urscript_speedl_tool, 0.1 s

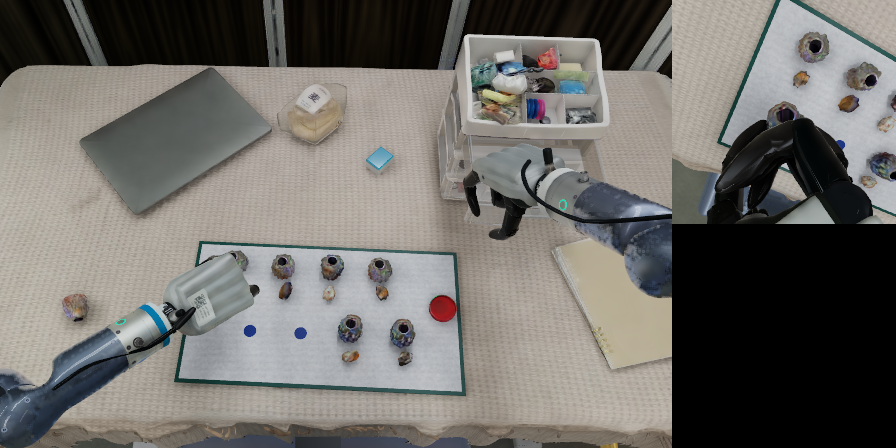R 211 662 374, -30 91 -29, -40 15 91, 32, tips -16 95 115, -31 126 135, -30 80 81, -46 82 72, -61 84 62. L -157 780 313, -5 99 14, 91 -1 40, 34, tips 22 97 113, 42 129 131, 35 83 75, 52 79 71, 66 78 58. Camera 871, 1 87 49, 100 -1 0

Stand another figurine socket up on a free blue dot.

speedl(in_tool([-0.210, 0.075, -0.125, -0.08, -0.20, 0.76]), a=5) # right
rq_move(172) # right
set_thumb([0.000, 0.000, 0.000]) # right
set_index([0.000, 0.000, 0.000]) # right
set_middle([0.000, 0.000, 0.000]) # right
set_ring([0.000, 0.000, 0.000]) # right
set_little([0.000, 0.000, 0.000]) # right
speedl(in_tool([-0.086, 0.168, -0.016, -0.23, 0.94, 0.74]), a=5) # left
rq_move(255) # left
set_thumb([0.000, 0.000, 0.000]) # left
set_index([0.000, 0.000, 0.000]) # left
set_middle([0.000, 0.000, 0.000]) # left
set_ring([0.000, 0.000, 0.000]) # left
set_little([0.000, 0.000, 0.000]) # left
